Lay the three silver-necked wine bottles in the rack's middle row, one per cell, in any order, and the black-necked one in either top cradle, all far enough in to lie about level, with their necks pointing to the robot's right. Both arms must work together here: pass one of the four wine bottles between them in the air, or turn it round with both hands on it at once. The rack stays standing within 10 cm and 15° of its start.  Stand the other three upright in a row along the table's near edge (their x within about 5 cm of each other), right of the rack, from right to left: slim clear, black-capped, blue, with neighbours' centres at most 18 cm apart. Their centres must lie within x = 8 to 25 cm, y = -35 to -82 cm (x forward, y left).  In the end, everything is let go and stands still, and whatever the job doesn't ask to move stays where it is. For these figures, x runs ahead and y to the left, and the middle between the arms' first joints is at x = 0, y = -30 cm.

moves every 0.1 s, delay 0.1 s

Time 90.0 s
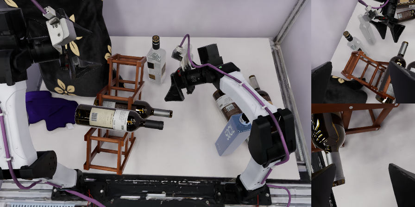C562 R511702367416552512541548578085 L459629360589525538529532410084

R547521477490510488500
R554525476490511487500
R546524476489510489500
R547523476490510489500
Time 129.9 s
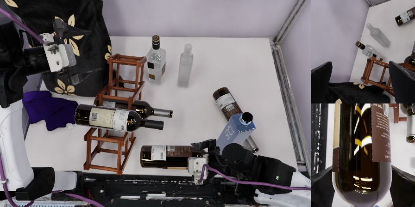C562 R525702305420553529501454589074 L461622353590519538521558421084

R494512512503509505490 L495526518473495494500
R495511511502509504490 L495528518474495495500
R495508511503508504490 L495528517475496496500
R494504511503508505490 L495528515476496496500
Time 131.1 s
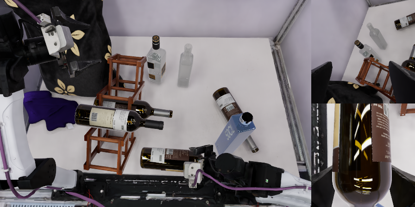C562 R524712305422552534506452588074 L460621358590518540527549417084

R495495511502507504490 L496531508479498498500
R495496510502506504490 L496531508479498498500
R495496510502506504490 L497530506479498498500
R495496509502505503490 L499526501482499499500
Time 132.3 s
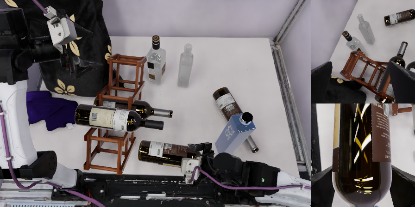C562 R522711309422549540513450586074 L459630361589525537529531409084

L500497499
R501502499 L500497499
L500497499
hold
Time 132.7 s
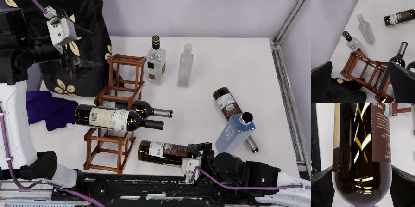C562 R523711309422549540513450586074 L459629360589525538529531410084

hold
L500500502
L500500502
R495500500500499501490 L500500502
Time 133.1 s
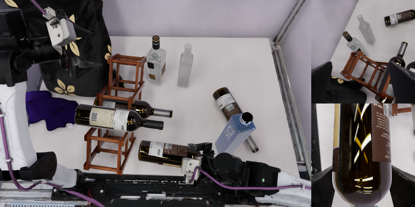C562 R523711309422549540513450586074 L459629360589525538529532410084

R489498502501498503490
R484498503501498503490
R479495504501499504490
R476494504501499504490
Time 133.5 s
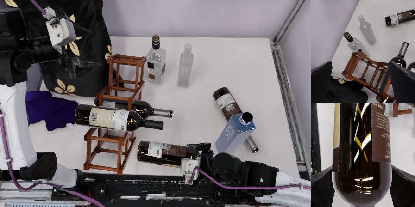C562 R521712309422548539512450586074 L459629360589524538529533410084

R476492505501500504490
R479490504501500505490
R481487503502500506490
R484485504502501506490
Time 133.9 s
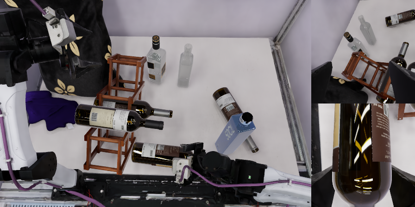C562 R516715309423551537510451587074 L459629360589524538529533410084

R485484503502501506490
R489485504501501505490
R491485504501502505490
R493484504502502506490
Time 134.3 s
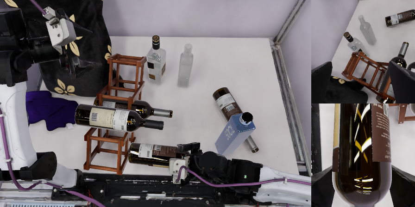C562 R514715309422551537509451587074 L459629360589524538529533410084

R493483504502502506490
R493484504501502505490
R494485504501502505490
R494486504501502504490
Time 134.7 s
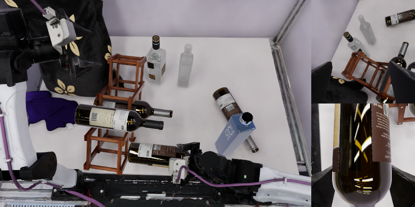C562 R513714309422550537510451587074 L459629360589524538529533410084

R495486503501502504490
R496488502501501504490
R497492501
R497497500
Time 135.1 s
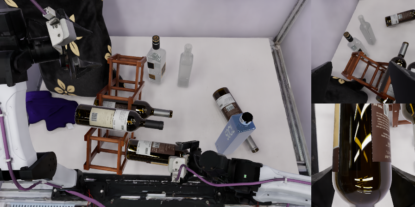C562 R512711310420547539513450586074 L459629360589524538529533410084

R496500500
R494501501
R493501501
R495501500
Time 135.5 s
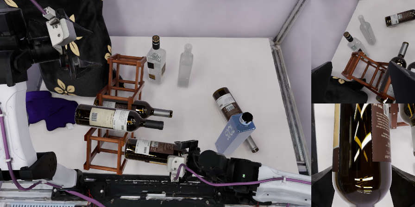C562 R511711311420546539513450586074 L459629360589524538529533410084

R497500500
hold
hold
hold
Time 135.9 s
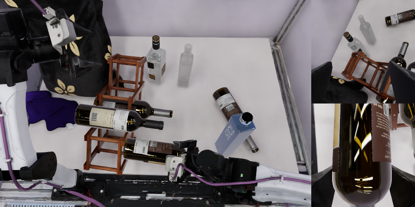C562 R510711311420546539513450586074 L459629360589524538529533410084

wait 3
R498500500
R495500500
R492500500
R491500500
R494499500
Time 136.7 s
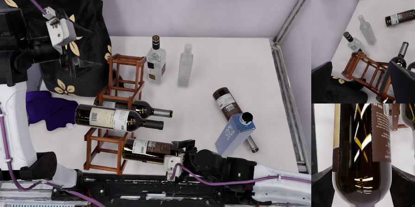C562 R508711311420547538512450586074 L459629360589524538529533410084

R497498501
R499497501
R500498501
hold
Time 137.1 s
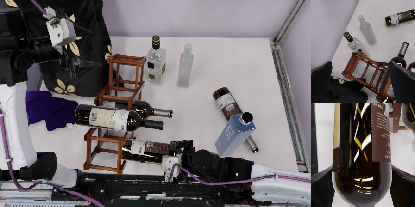C562 R507711311420547538512450586074 L459629360589524538529533410084

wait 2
R490496503500501503490
R479493505501501507490
R472496506501501507490
R469498505501501507490
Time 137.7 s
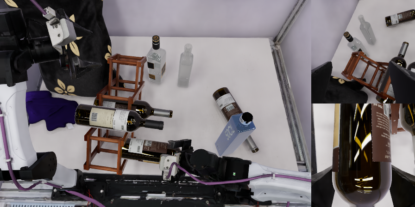C562 R504711312420545539514450586074 L459629360589524538529533410084

R470499504501500507490
R470498504501500506490
R471497505501501505490
R472497505501501503490
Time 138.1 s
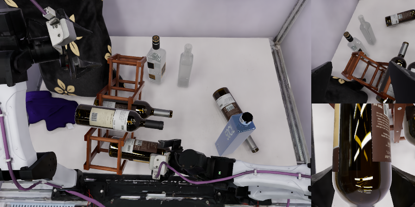C562 R496713313418543539515451586074 L459629360589525538529533410084

R477497504
R482497504
R485497504
R486497503
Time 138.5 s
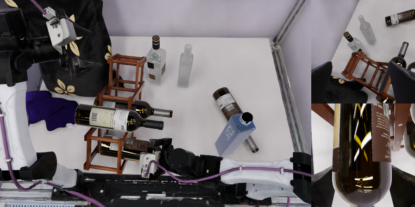C562 R488713314418541539516450585074 L459629360589525538529533410084

R485498503
R486499502
R486500502
R486501502500500499490
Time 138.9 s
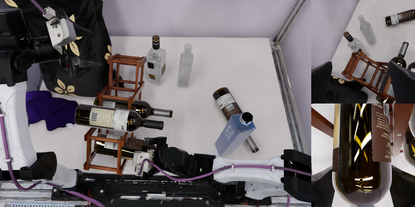C562 R484713315418541540517450585074 L459629360589525538529533410084

R486501502
R487501502499500498490
R488501502499500497490
R490501501499500496490
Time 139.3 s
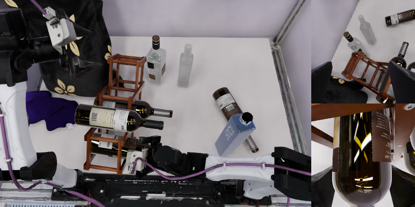C562 R478712316418541540516450585074 L459629360589525538529533410084

R493502501499500496490
R495502501499500496490
R496502501499500496490
R495502501500500496490
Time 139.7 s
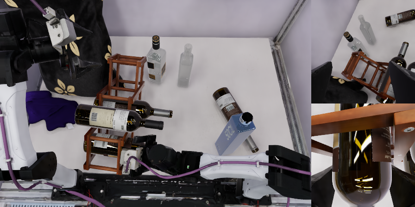C562 R475711316418542539515451586074 L459629360589525538529533410084

R496502501500500496490
R499503501500500496490
R502504501500500497490
R503504501500500497490
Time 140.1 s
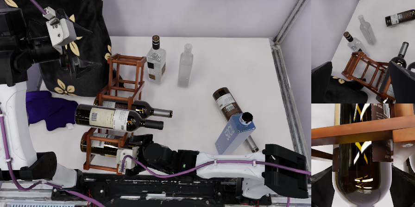C562 R473711317419543539515451586074 L459629360589525538529533410084

R504504501500501497490
R504504501500501497490
R504504501
R503504500
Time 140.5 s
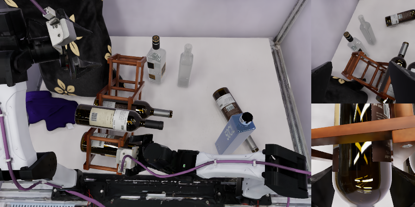C562 R473711317419544539515451586074 L459629360589525538529533410084

R502503500
R501502499
hold
hold
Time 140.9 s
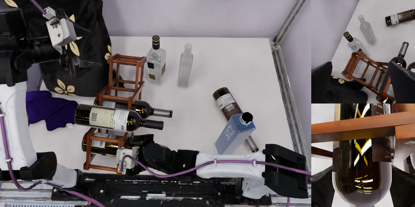C562 R474712317420545540514450586074 L459629360589525538529533410084

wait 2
R503506499499499498490
R506512498499499495490
R509517498498499493490
R512522497498499491490
R513524497497499490514
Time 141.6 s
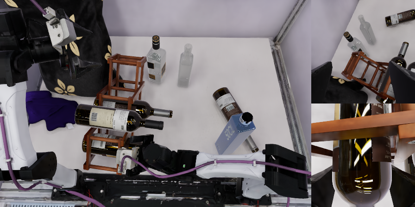C562 R474712317420546539514450586074 L459629360589525538529533410084

R514527497497499489511
R516528497497499489511
R518531497497499487500
R532528491496502482500
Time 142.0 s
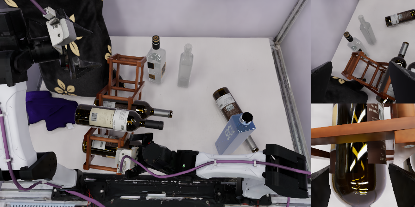C562 R474711316420545539514450586084 L459629360589525538529533410084

R544521484496505479500
R543522485496505479500
R546505482495505483500
R547495483494507485500
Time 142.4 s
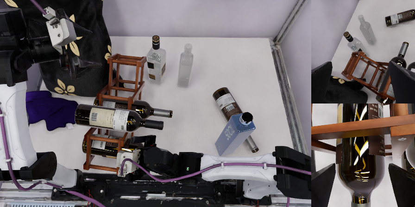C562 R477706313422547541515451586084 L459629360589525538529533410084

R550486492491509488500
R549476502489510493500
R550484522487512494500
R549497535485513492500
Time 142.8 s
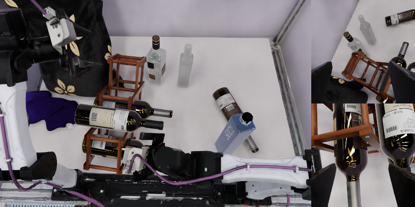C562 R483687310420541543525457587084 L459629360589525538529533410084

R545515540485512489471
R540526535485510487471
R535530528484507488478
R527535514486503487500
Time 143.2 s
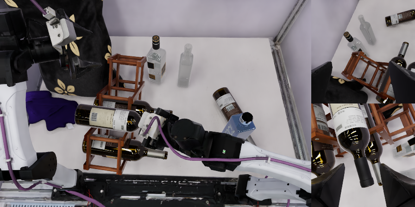C562 R492676326425538554543465583056 L459629360589525538529533410084

R526533515486504489500
R527533518486504490500
R530531526485507491500
R527533521486506490500
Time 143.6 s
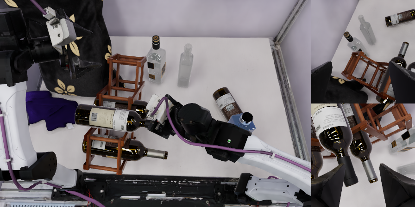C562 R499672337429537560552471580056 L459629360589525538529533410084

R524536518485505490500
R522541519484504490500
R526542527482506491500
R524543521483505490500
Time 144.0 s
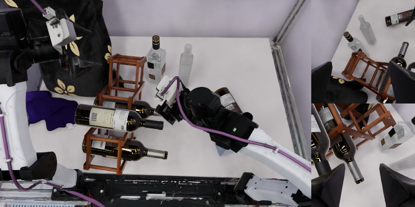C562 R503669345432536564559475577056 L459629360589525538529533410084

R522542519483504492500
R521541518483504493500
R525540526482506494500
R523541521483505494500
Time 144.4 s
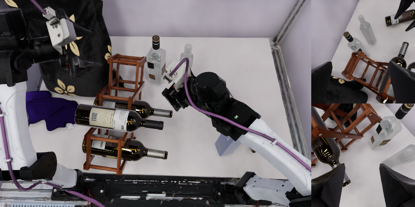C562 R509668355437536569566479572056 L459629360589525538529533410084

R522542520483505494500
R521543519482504496500
R524540526482506497500
R522541520482505496500
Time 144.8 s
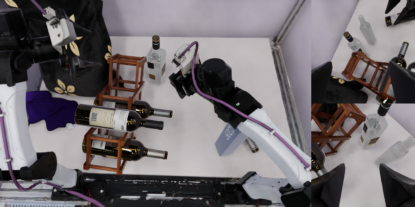C562 R517668367443537574574484565056 L459629360589525538529533410084

R521541520482505497500
R521541520482504498500
R525541526481506500500
R523543519481505499500
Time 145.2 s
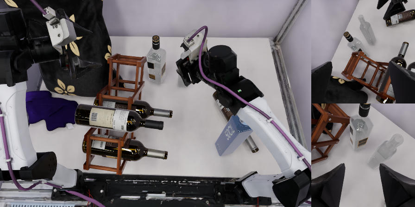C562 R522668376448538577579488560056 L459629360589525538529533410084

R520544518481505499500
R516543515482504500500
R516542516483504500500
R517544515482504500500
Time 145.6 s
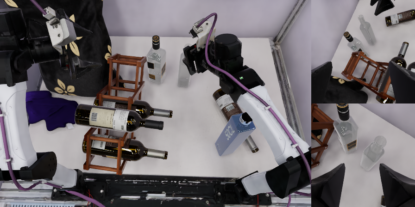C562 R527669386453539579584493554056 L459629360589525538529533410084

R514543509483503499500
R509542505484501498500
R507544501484500497500
R506545500484500497500
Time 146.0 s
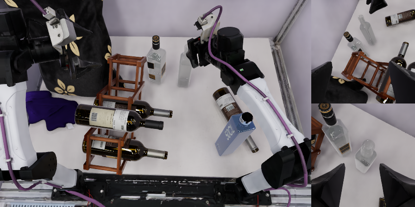C562 R531670392456539581587496549056 L459629360589525538529533410084

R507546501484500496500
R508546500484500496500
R508545500485500496500
R509545499485501496500
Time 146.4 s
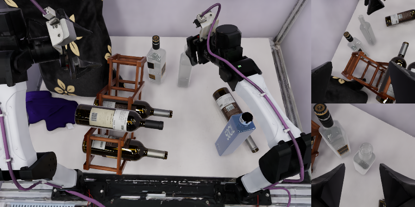C562 R531671395457541581587497548056 L459629360589525538529533410084

R508544497485500496500
R508542496486500496500
R508541494486500496500
R509540493486500496500
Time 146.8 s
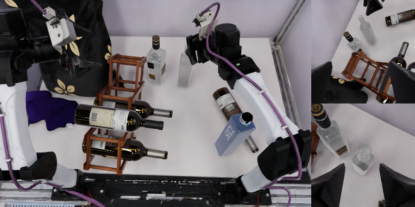C562 R531672396457541580588497548056 L459629360589525538529533410084

R509540492486500496500
R508541492486500496500
R508539492486500496500
R505536490487499497500
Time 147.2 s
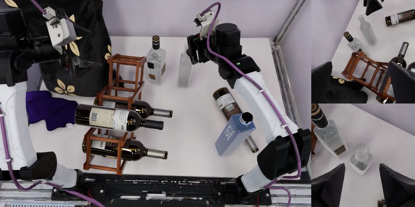C562 R532674397458543580588498547056 L459629360589525538529533410084

R503530489489498497500
R501521489492498498500
R500511493495499499500
R499503497
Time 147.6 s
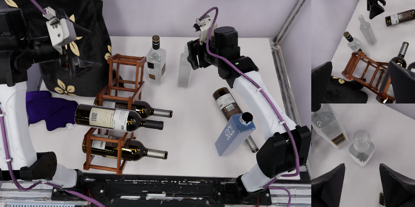C562 R533682395459551575588500548056 L459629360589525538529533410084

hold
R499498500
R499497501
R499497501
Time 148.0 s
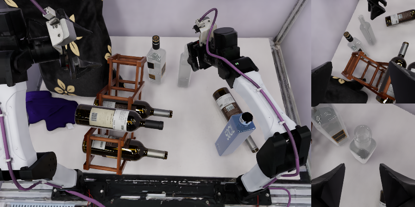C562 R533683394459553574588501548056 L459629360589525538529533410084

R499497501
R499497501
R499497501
R500497501
R500498501
R500498501
R496496511504502502500
R492494522507503503500
R493494522507503502500
R492500523505503501500
R491500521504502500500
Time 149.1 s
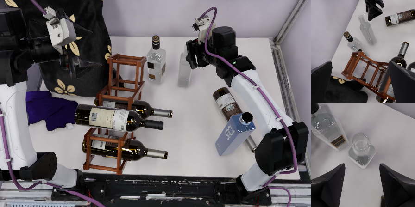C562 R532684397459551576588501547055 L459629360589525538529533410084

R490497521505501501500
R490494518505501501500
R490494514504500500500
R490493512504500500500
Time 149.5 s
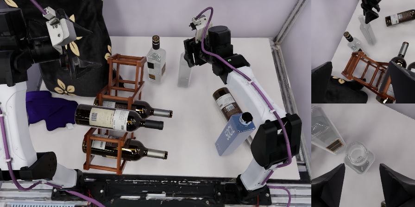C562 R531688402460551576589501546055 L459629360589525538529533410084

R490492511504500500500
R491494510504500500500
R491495510503500500500
R492494511503500500500
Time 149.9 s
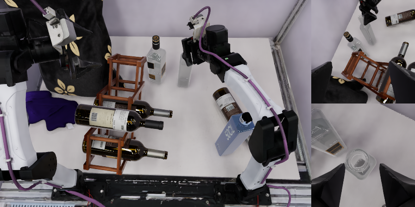C562 R529689404459551576588502547055 L459629360589525538529533410084

R492493509503500500500
R493492505503499500500
R494491503503499500500
R495490503503499500500
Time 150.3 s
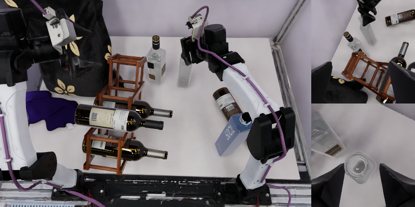C562 R529690406459552575588502547055 L459629360589525538529533410084

R495490503503500500500
R495491503503500500500
R495491503503500500500
R496492503503500500500
R497494502502500499460
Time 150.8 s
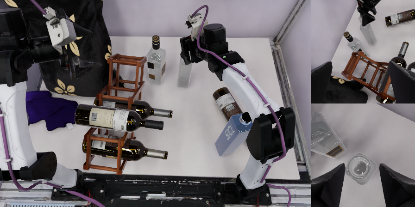C562 R528689406459551576588501547055 L459629360589525538529533410084

R500498502501500499460
R501500502501500499460
R501501500500500499472
R501501500500500499472
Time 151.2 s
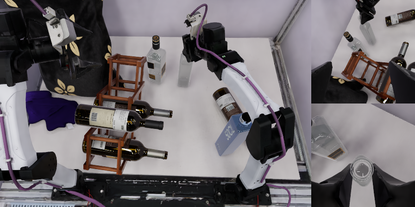C562 R527688406459550576588501547030 L459629360589525538529533410084

R501501500500500500472
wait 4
R500484502503500501490
R499468503506500501490
R499447505509500503490
R499427506513500504490
R514417495514503506490
